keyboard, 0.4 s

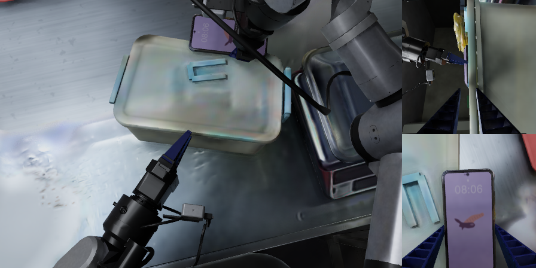R 70 712 410, -34 92 17, 13 -13 98, 81. L -25 720 189, 57 5 82, -2 100 -4, 28. Camera 914, 0 96 26, 100 0 0

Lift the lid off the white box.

R> f1 x11 L> r1 x1
